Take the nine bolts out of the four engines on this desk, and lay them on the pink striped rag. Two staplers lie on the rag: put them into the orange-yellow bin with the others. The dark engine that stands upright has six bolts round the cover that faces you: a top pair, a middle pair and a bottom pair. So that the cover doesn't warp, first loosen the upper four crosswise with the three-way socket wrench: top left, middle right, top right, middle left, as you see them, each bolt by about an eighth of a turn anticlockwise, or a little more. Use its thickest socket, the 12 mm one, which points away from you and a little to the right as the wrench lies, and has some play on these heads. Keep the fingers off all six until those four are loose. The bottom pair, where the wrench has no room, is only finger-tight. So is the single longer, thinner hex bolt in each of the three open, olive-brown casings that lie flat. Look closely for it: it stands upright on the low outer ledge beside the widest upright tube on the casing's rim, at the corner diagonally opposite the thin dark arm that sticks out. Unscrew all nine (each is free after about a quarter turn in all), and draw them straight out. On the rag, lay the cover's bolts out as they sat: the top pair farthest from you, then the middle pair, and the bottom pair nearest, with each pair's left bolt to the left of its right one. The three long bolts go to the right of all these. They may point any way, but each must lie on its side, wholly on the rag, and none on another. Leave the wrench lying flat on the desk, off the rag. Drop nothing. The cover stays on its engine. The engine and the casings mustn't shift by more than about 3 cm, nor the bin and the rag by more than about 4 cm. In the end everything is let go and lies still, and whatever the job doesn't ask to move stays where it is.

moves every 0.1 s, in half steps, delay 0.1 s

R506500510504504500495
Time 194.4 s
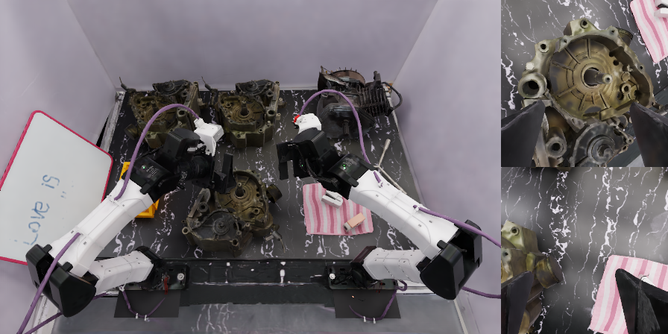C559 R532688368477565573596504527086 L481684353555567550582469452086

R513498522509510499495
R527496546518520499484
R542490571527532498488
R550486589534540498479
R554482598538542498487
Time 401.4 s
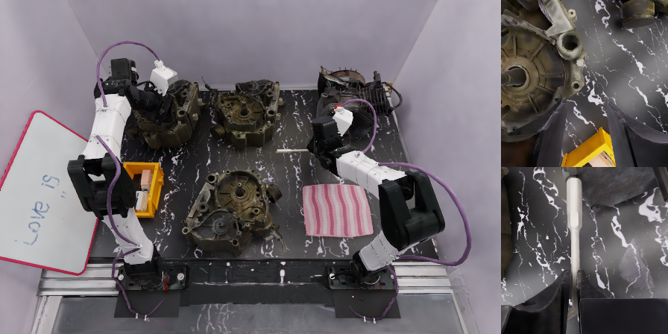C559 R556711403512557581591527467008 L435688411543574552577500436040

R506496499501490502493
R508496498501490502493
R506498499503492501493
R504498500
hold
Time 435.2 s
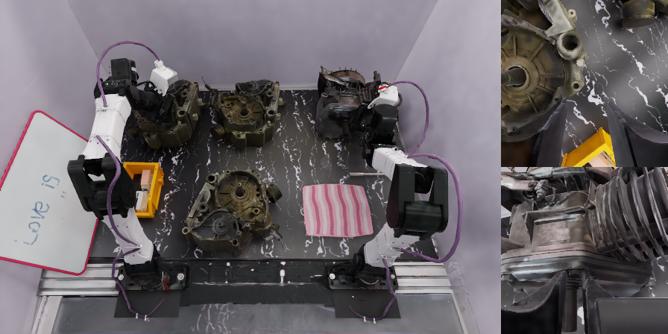C559 R590696423503524597598519492010 L435688411543574552577500436040

R503500501499500498491
R503500501499500498491
R503500501499500498491
R500500500498500489491
R498500501498500480491
R498498501497502467491
R500500500497502455491
R500500500496502446491
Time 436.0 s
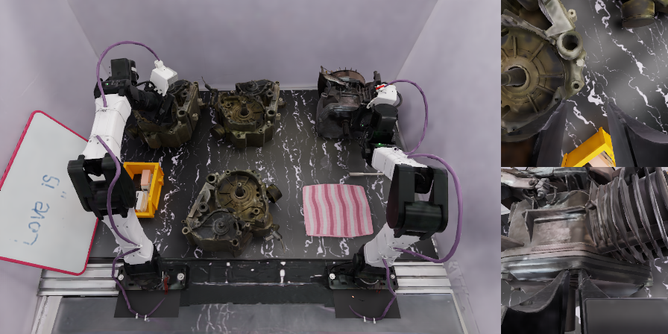C559 R590696423505525597599511492010 L435688411543574552577500436040

R500500500496502442491
R500500500495502440491
R501500497495502440491
R500502496495502440491
R500502493495502440491
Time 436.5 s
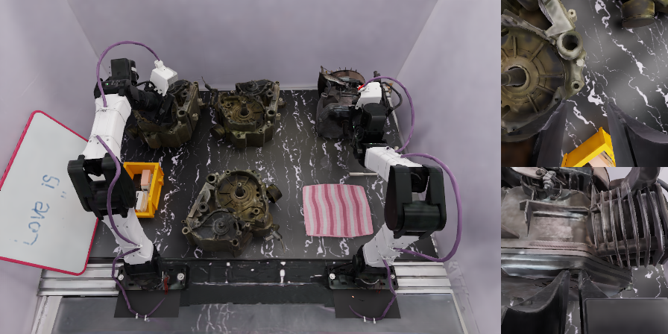C559 R589696423514525596597477492010 L435688411543574552577500436040

R500502493496502446491
R502502492498502453491
R501502490498502466491
R502502487500502477491
R501504486502500487491
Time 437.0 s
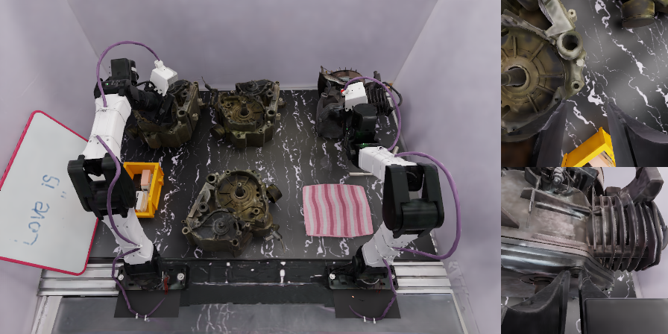C559 R589696422518524595590457494010 L435688411543574552577500436040

R500504484502500492491
R500504484503502494491
R500504484503502494491
R500504484
R500504484
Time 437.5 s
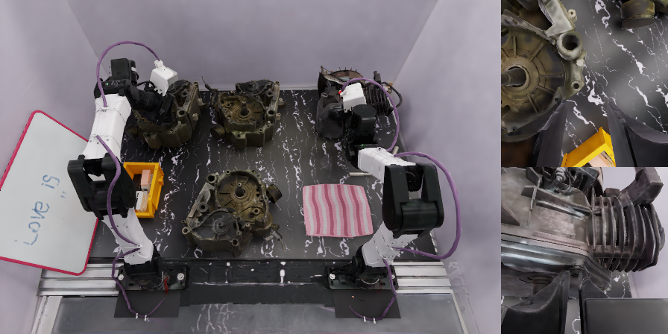C559 R589696422518523596589455494010 L435688411543574552577500436040

R501504486
R501504486
R501502486
R502502487
R501502490
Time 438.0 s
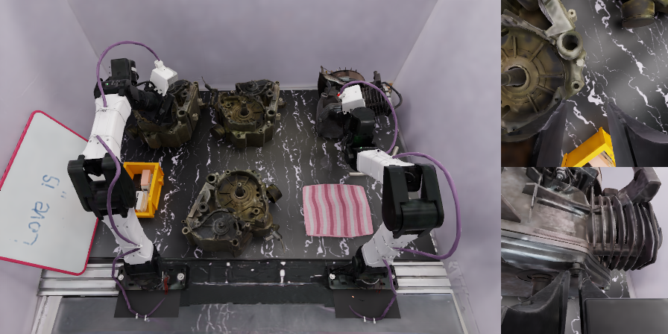C559 R588696421519521596588454493010 L435688411543574552577500436040

R502500496
hold
hold
R502500487
R500500477
R498502462
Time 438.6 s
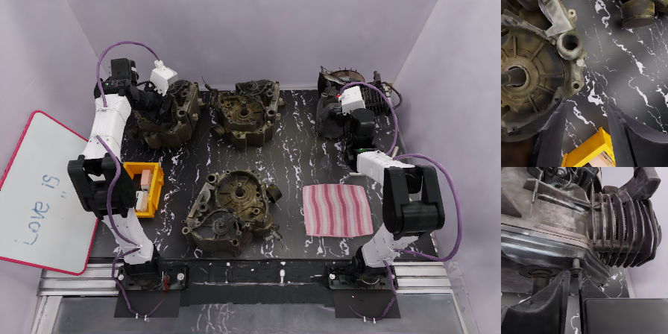C559 R588696419519522596588453493010 L435688411543574552577500436040

R499502454
R496502442499500503491
R494502434
R481508428494498510491
R470514425490496518491
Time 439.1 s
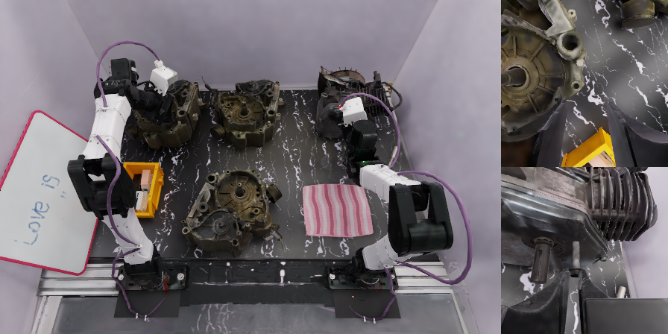C559 R588697407519524595588453494010 L435688411543574552577500436040

R462526425484496524491
R470532446484496521491
R468544442480496521491
R464552440477496523491
R456556426474494527491
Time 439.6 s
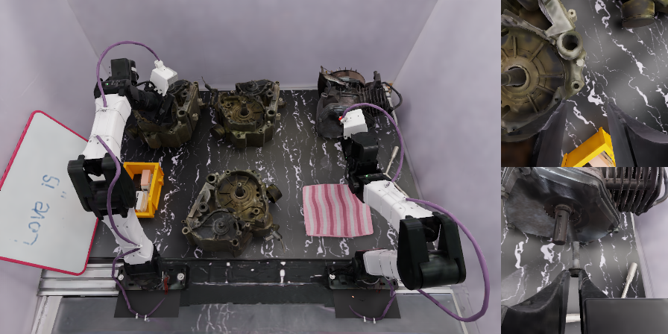C559 R582700394514533593592461499010 L435688411543574552577500436040

R462542439479494524491
R462542436479496527491
R460550433475494529491
R453558421472492531491
R459550434474492527491
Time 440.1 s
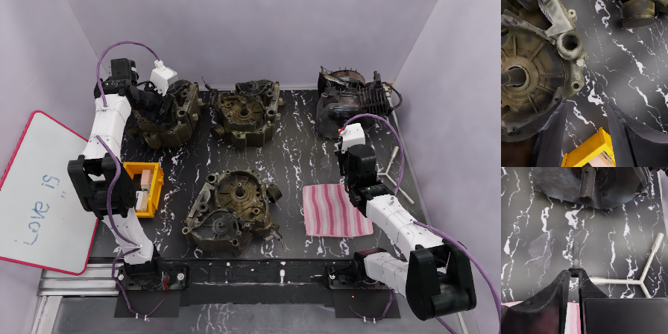C559 R577705381508544590596473505010 L435688411543574552577500436040

R456550433474494527491
R455554431472494528491
R450560420469492530491
R459550431473494525491
R461554435475494524491
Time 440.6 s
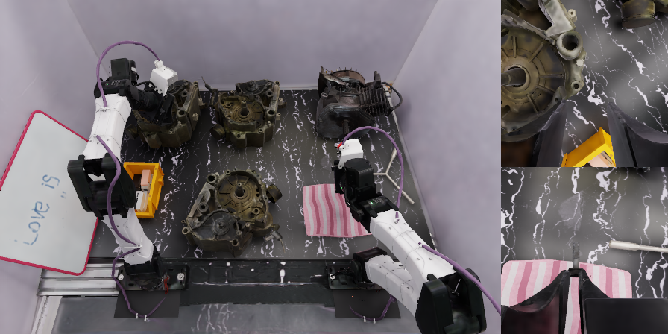C559 R570711368497554584599487511010 L435688411543574552577500436040

R463558438475496524491
R463564438474496522491
R472546456481498518491
R479542476487498513491
R487542489492500510491
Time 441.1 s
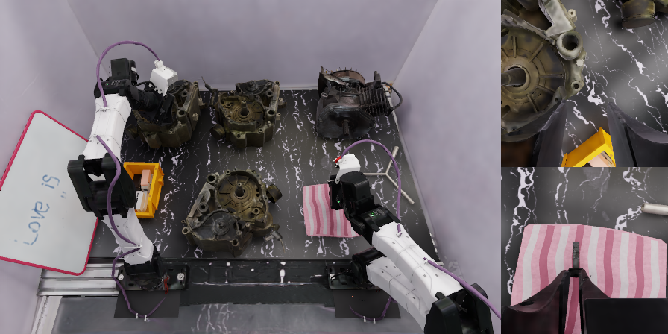C559 R566720358491562578599497514010 L435688411543574552577500436040

R488544495492498507491
R485532502496498509491
R483520510501498509491
R484516512502498508491
R485518509502498508491
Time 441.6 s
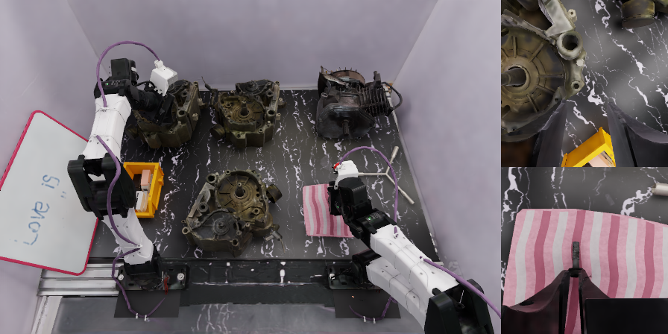C559 R566726357491564576599498513010 L435688411543574552577500436040

R485512509502498508491
R485510509502498508491
R486510511502498508491
R486512508501498506491
R488510507500498507491
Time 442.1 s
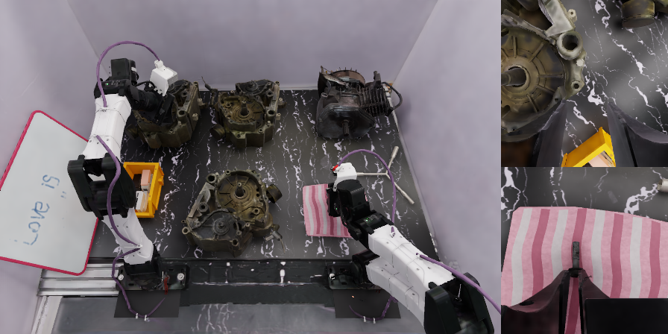C559 R566729357491564576599498513010 L435688411543574552577500436040

R488504507500498507491
R486500508501498506491
R488500507500498507491
R488502507500498507491
R490500506
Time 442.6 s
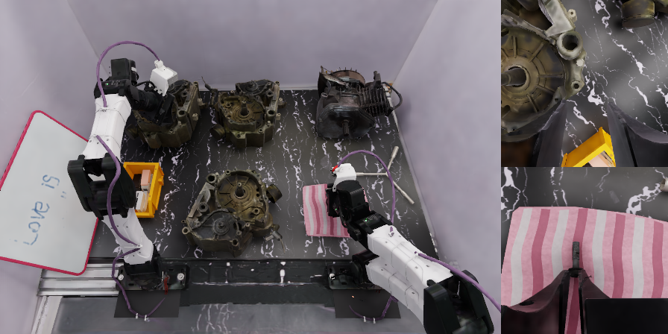C559 R565729357490564577599499514010 L435688411543574552577500436040

R493498504
R497498502
R499496503
R501498502
hold
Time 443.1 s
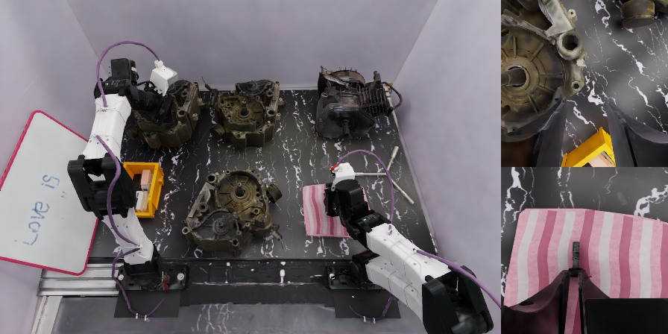C559 R564729358488564576599501515010 L435688411543574552577500436040

hold
R503500501501502497515
R502500499501502497515
R500500500499502498514
hold
hold
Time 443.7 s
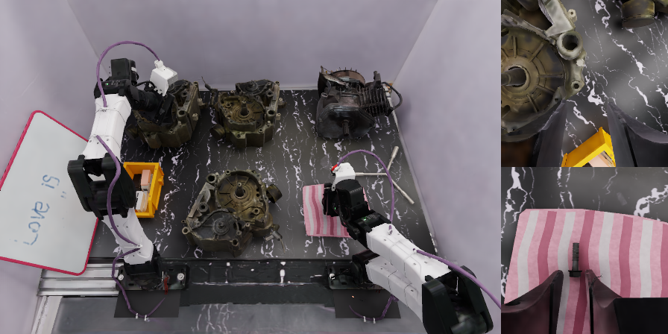C559 R564729358488564576599502514024 L435688411543574552577500436040

hold
hold
hold
hold
R500486500
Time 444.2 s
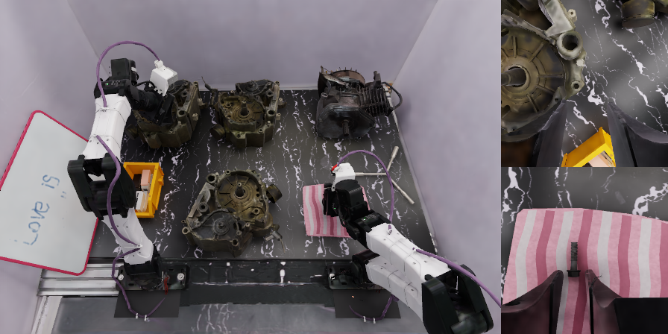C559 R564730358489564576599501514024 L435688411543574552577500436040

R500472500
R501442513503500505500
R501412530509504511500
R504414554512508521500
R505432567515510529500
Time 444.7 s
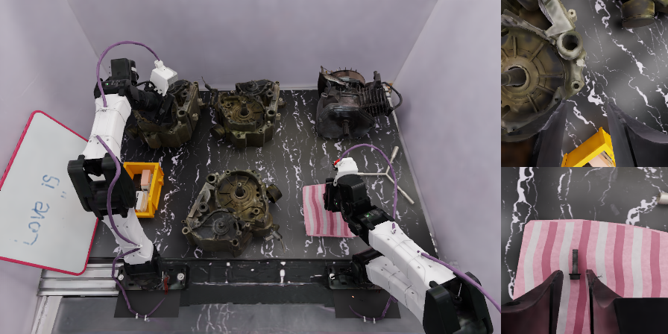C559 R565719362490560579599503510024 L435688411543574552577500436040

R501462557509508527500
R494466569514506531500
R489452583521506536500
R489438583528506535500
R492428593531508537500
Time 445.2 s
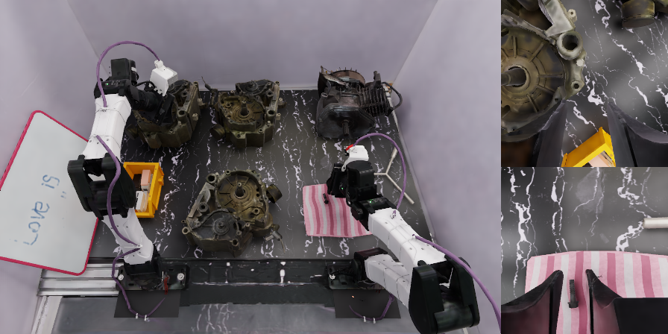C559 R568718372490558581598517499024 L435688411543574552577500436040

R490426597534508538500
R492432588530506536500
R496432591530508536500
R495426594534508538500
R495428586531506533500
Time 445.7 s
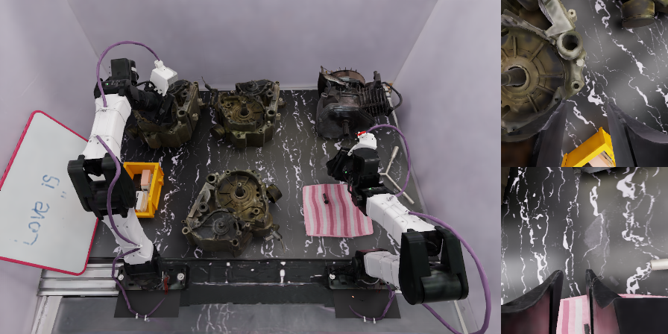C559 R568713386489547588593535493024 L435688411543574552577500436040

R497428590532508534500
R499424593533510536500
R501428583531508533500
R502428585531510533500
R503428580531510533500
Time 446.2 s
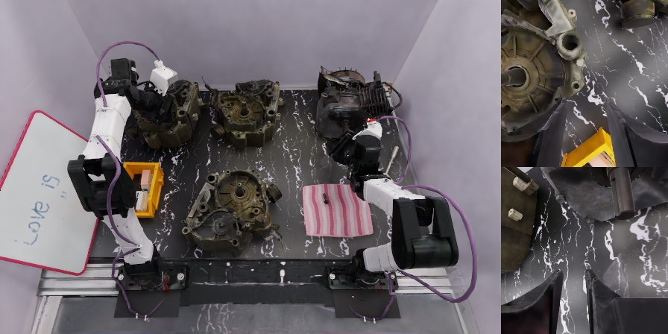C559 R569707402490534594584554490024 L435688411543574552577500436040

R504430581530510531500
R508438572527508526500
R508446560523506519500
R509450550520504514500
R508454544518502510500
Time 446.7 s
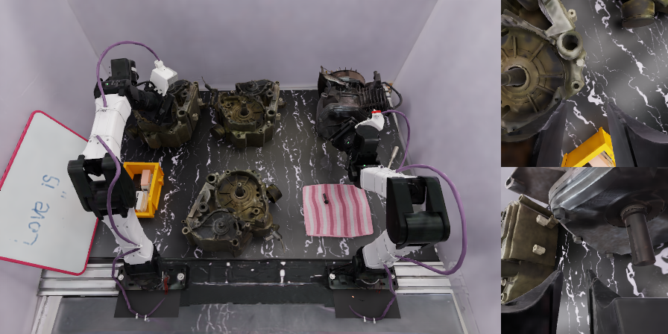C559 R569702412491525596576564490024 L435688411543574552577500436040

R511460538516502507500
R511466531514502504500
R509468527511502503500
R509470527510500501500
R510470529510500501500
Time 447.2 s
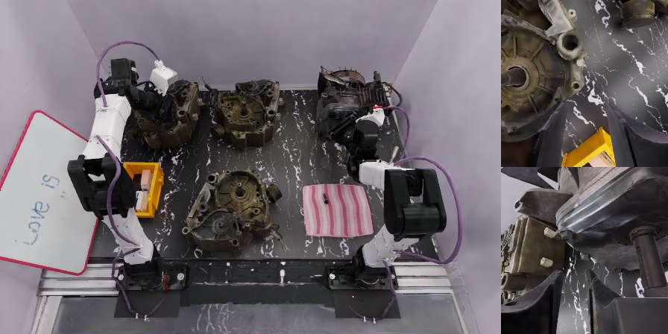C559 R569700417491522597574567491024 L435688411543574552577500436040

R509476527509500499500
R509480520507500500500
R508480514507500500500
R509476511509500499500
R508476509509500499500
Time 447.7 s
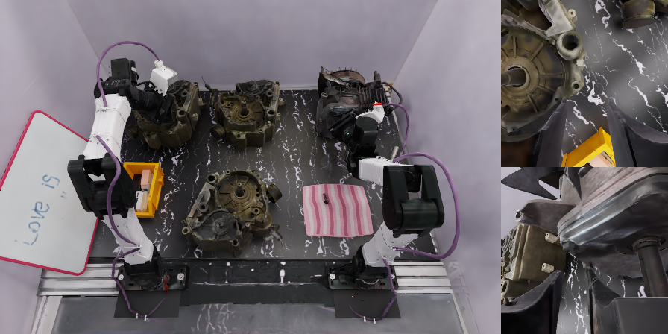C559 R569700419491522597573567491024 L435688411543574552577500436040

R508476509509500499500
R508476509509500499500
R508476509509500499500
R504482507506498499500
R499490503
hold
R496502498
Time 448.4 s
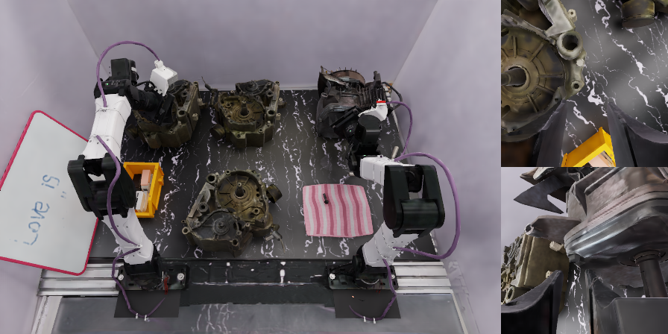C559 R571697420493518598573568493024 L435688411543574552577500436040

R496504498
R497502499
R497504499
hold
hold
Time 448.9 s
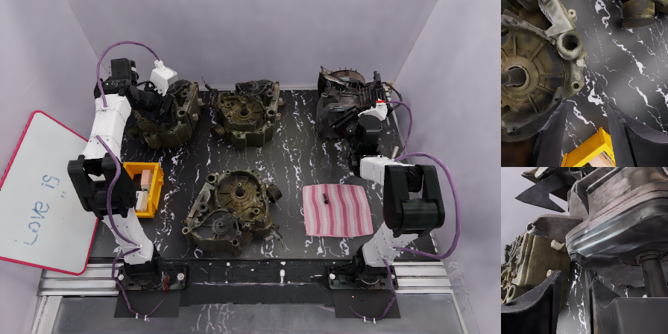C559 R571697420492518598573568494024 L435688411543574552577500436040

hold
R500502500
R501502502
R500502504
R501502506
R502502508
R502502508
R502500508
R502500508
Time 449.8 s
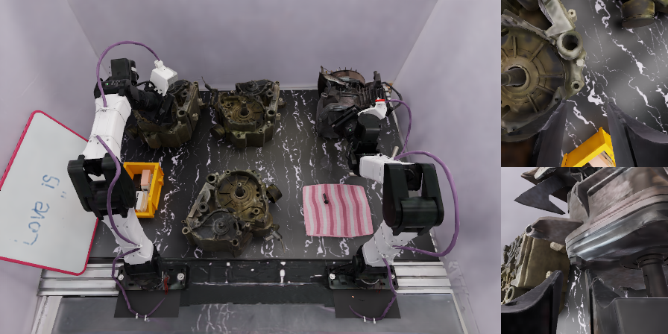C559 R570697422491518598574567494024 L435688411543574552577500436040

R502500508
R502502508
R504504507
R504504507
R504504507
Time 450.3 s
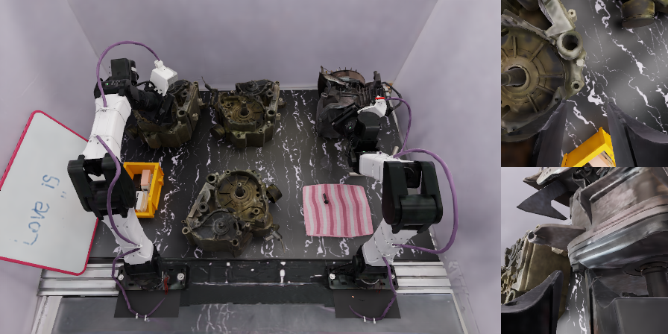C559 R571696423491517598574567495024 L435688411543574552577500436040

R504506507
R503506505
R502508503
R503508501
R503506501
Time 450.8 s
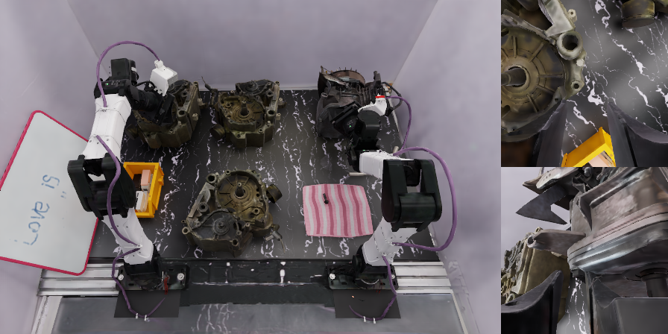C559 R571696425491517598574567495024 L435688411543574552577500436040

R502508499
R502508499
R502506499
R502506499
R502504499
hold
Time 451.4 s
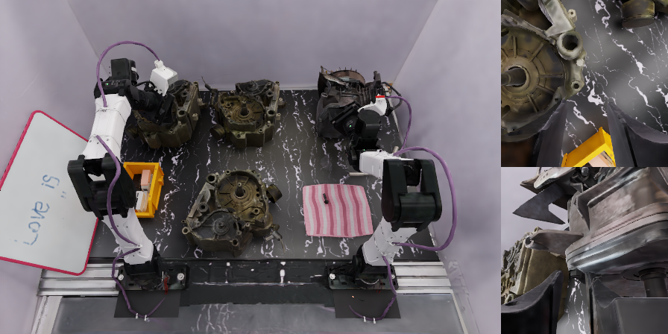C559 R571697425492518598574567494024 L435688411543574552577500436040

hold
hold
R498502501
R499502503
R499502503
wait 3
R498502501500500500476
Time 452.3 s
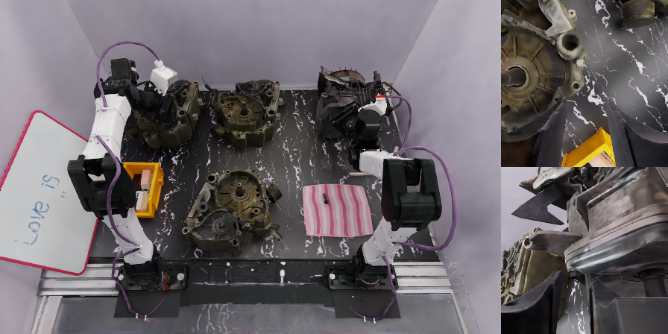C559 R571697425492518598574567494024 L435688411543574552577500436040

R498502501500500500476
R498502501500500500485
R501504502500502500491
R503504501500502500491
R503504501500502500491
R503504498499502491491
R502502496499502482491
R502502496498502466491
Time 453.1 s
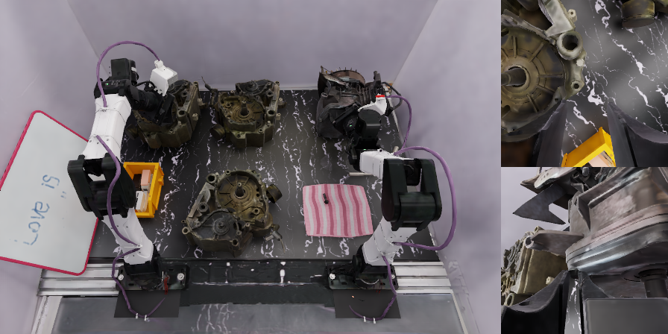C559 R571697425490518598574567495011 L435688411543574552577500436040

R502500496496504454491
R501500497495506445491
R502500496493506441491
R500502493494506439491
R501502490494506439491
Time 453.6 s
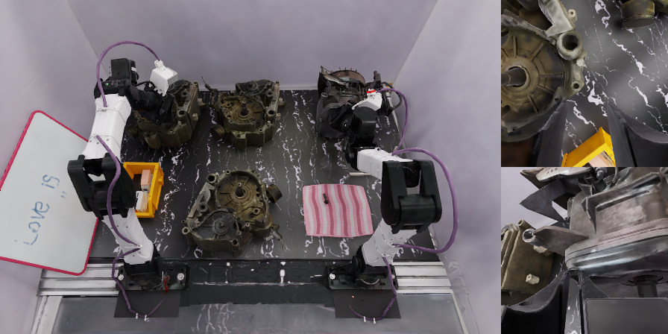C559 R570696425495521598590544495011 L435688411543574552577500436040

R503504489492506444491
R503504489492506451491
R504504486494504466491
R505504485494504478491
R506504483495502487491
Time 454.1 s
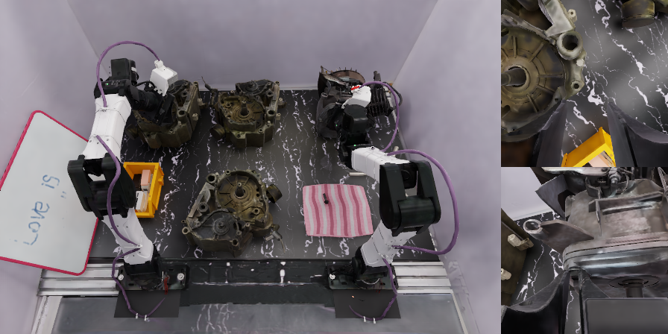C559 R570696425502522598598521494011 L435688411543574552577500436040

R504504479495504491491
R505504481494504494491
R505504481495504496491
R505504481495504496491
R505504481496504498491
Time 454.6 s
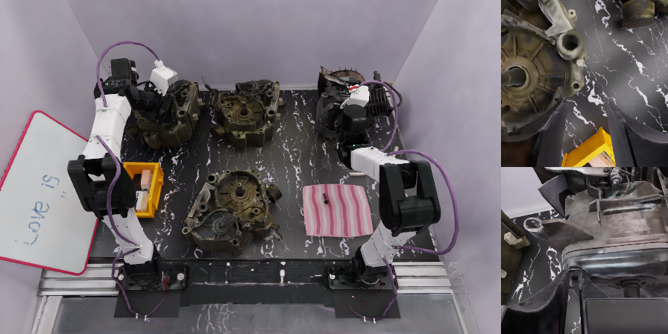C559 R570696424502522598598518494011 L435688411543574552577500436040

R505504481496504498491
R506504483
R505504485
R505504492
R505504497
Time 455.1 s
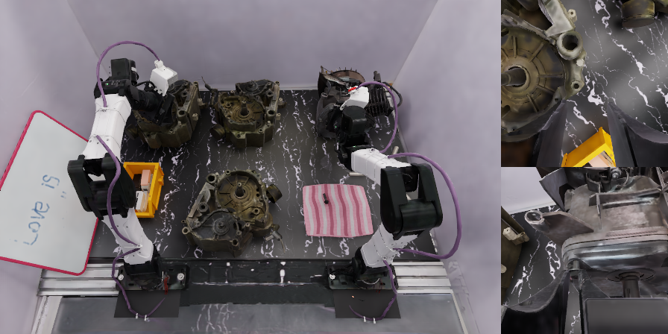C559 R570696422503524597598517493011 L435688411543574552577500436040

R504502500
R505502501
R505502501
R504502500
hold
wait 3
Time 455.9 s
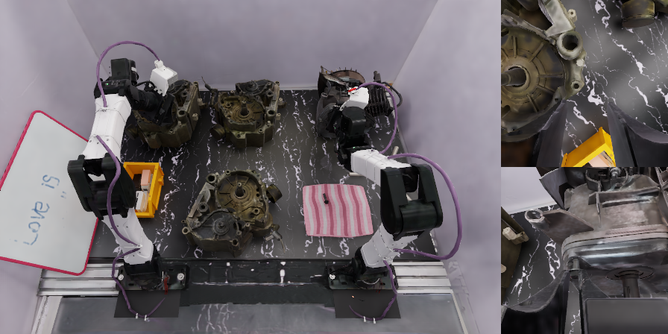C559 R570697422503523597598517493011 L435688411543574552577500436040

R501502490
R498502478
R499502463
R499504454
R496502442
R495502433497500499491
R481498428495490499491
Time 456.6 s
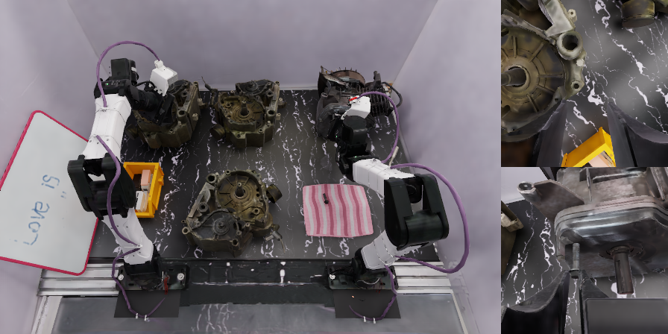C559 R572701411507527596598515489011 L435688411543574552577500436040

R464492428496482498491
R456500426491476496491
R460506447492478498491
R458514446488476495491
R455520440486474496491
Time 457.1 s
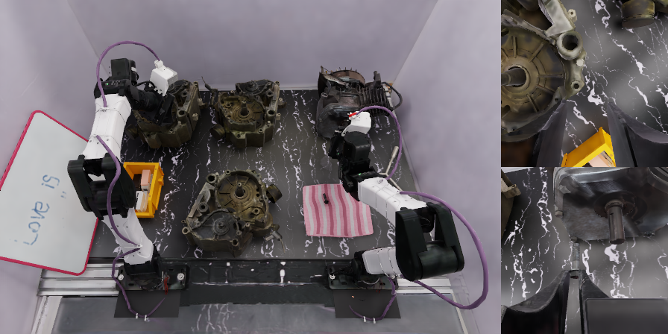C559 R569703397503533594599510493011 L435688411543574552577500436040

R448528424483470494491
R452518438486472496491
R452518438485472498491
R452524435482472497491
R449534421479470496491
